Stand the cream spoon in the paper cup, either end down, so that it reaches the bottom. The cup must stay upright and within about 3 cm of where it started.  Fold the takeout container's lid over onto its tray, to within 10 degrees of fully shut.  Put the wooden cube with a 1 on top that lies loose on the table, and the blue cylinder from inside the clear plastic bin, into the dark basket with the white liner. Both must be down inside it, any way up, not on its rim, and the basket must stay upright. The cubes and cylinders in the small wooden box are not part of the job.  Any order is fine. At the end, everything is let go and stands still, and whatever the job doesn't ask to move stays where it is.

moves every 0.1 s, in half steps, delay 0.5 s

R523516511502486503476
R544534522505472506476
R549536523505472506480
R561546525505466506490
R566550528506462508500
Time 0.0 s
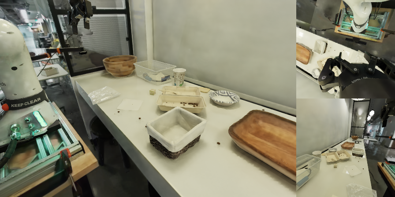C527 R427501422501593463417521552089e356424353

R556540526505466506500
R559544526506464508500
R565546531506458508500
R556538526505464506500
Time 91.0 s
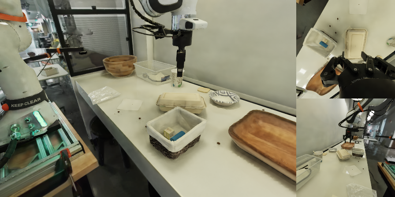C527 R532547403498600500521500598070e426431384

hold
hold
hold
hold
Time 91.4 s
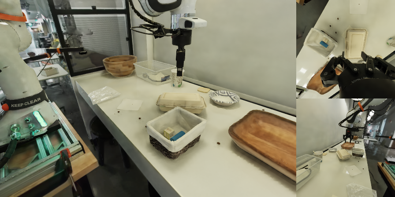C527 R532546402499600500521501598070e425430384

hold
hold
hold
hold
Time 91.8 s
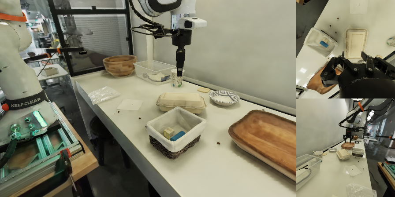C527 R532546402499600500521501598070e425430384

hold
hold
hold
hold
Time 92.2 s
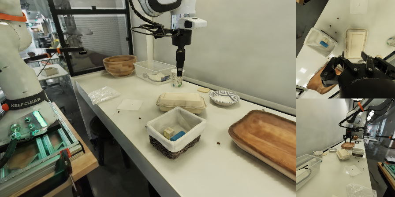C527 R532546402499600500521501598070e425430384

hold
hold
hold
hold
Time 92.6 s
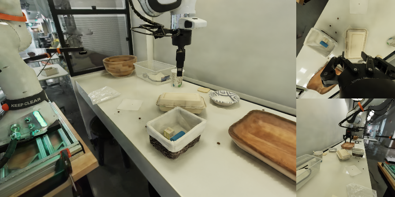C527 R532546402499600500521501598070e425430384

done
